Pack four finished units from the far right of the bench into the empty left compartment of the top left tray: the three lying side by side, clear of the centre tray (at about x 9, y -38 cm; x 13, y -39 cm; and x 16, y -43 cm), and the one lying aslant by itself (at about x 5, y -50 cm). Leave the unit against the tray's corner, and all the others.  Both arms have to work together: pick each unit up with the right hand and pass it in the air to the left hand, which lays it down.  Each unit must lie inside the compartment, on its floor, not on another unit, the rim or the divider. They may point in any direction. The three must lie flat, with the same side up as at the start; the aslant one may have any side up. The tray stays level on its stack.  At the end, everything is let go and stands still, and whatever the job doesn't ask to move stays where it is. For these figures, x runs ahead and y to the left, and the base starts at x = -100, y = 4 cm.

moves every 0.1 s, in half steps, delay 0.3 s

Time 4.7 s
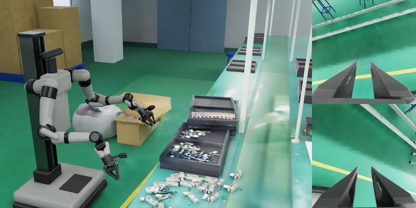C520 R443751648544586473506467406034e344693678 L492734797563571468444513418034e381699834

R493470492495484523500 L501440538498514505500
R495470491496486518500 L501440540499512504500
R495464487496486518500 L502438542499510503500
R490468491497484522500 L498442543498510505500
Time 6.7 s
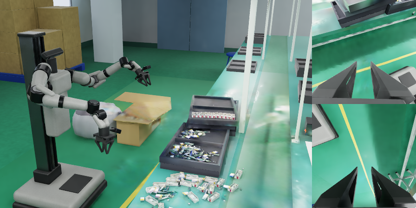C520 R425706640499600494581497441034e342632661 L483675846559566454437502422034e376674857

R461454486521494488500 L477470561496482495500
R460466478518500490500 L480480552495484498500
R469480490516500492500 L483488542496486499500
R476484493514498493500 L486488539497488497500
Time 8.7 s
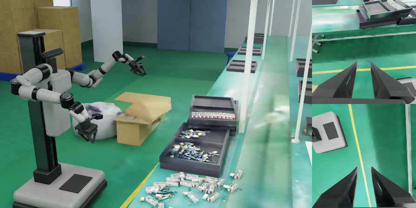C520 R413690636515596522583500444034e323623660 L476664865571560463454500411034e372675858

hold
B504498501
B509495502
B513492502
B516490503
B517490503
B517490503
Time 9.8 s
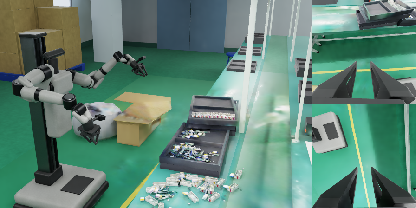C520 R418690632515596522583500445034e327623655 L479664861571560464455500411034e375675853

B517490503
B517490503
B517489503
B517489503
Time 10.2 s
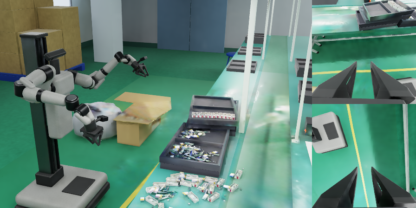C520 R422690628515596522584500445034e332623651 L481664858572560465456500410034e378675849

B517489504
B517490503
B517490503
B517490503
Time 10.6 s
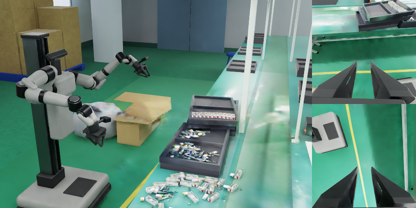C520 R426690625514596523584500446034e335623647 L484664855572560465456500410034e380675846

B516490504
B517490503
B516490503
B517490503
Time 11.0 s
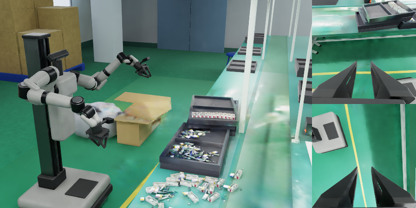C520 R430690622514596523584500446034e339623643 L486664853572560465457500410034e383675843

B517489503
B517489503
B517489503
B517490504
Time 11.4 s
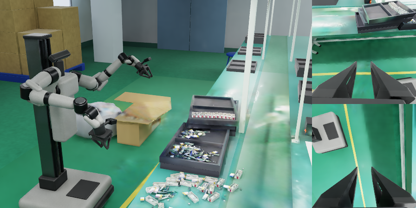C520 R434690619514596523585500447034e343623640 L489664850572560466457500410034e385675839

B517490504
B517490503
B516490503
B516490503
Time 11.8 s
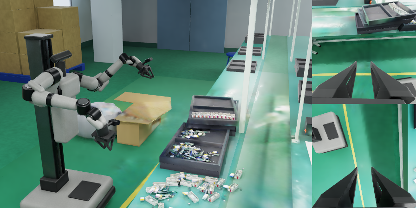C520 R438690616514596523585500448034e347623636 L491664847572560466458500409034e388675836

B516490503
B517490503
B517490503
B517489503
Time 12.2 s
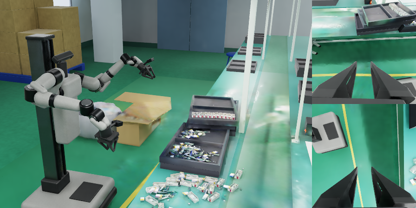C520 R442690613514596523586500448034e351623632 L494664844573560467459500409034e391675832

B517489503
B517489503
B517490504
B517490504
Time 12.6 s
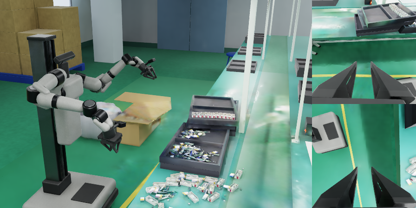C520 R446690610514596523586500449034e355623629 L496664842573560467459500409034e393675829

B516490503
B516490503
B516490503
B517490503
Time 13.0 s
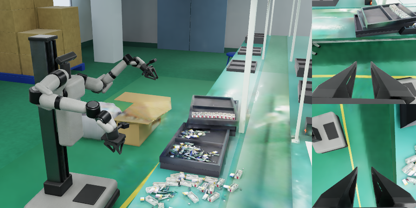C520 R451690606514596523586500449034e359623625 L499664839573560468460500408034e396675825

B517490503
B517489503
B517489503
B517489503
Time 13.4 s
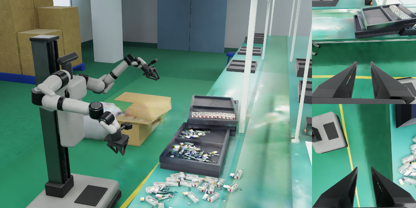C520 R454690604513596523587500450034e363623621 L502664836573560468460500408034e399675822

B517490504
B517490504
B516490503
B516490503
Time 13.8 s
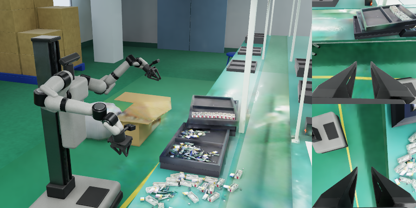C520 R458690601513596523587500450034e367623618 L504664834574560469461500408034e402675819

B516490503
B517490503
B517489503
B517489503
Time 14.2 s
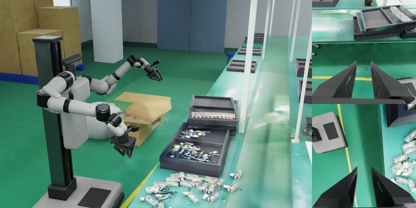C520 R463690598513596523587500451034e371623614 L507664831574560469462500408034e404675816

B517489503
B517490504
B517490503
B516490503
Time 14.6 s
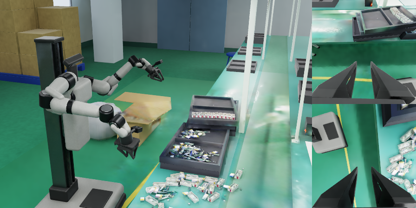C520 R467690595513596523588500452034e375623611 L509664828574560470462500407034e407675812

B516490503
B516490503
B517490503
B517490503
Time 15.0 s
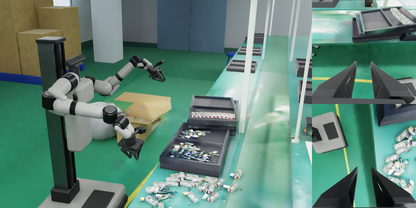C520 R471690592513596524588500452034e379623607 L512664826574560470463500407034e410675809

B517489503
B517489503
B516489504
B516490504
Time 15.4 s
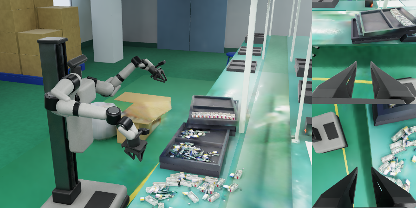C520 R475690589513596524588500453034e383623604 L515664823574560471463500407034e413675806

B516490503
B517490503
B517490503
B517489503
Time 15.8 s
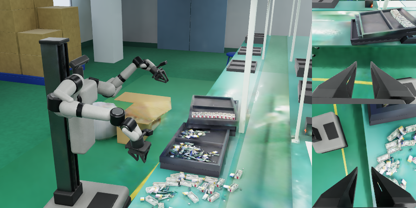C520 R480690586512596524588500453034e388623600 L517664821575560471464500407034e415675802

B517489503
B517489503
B517490503
B517490503
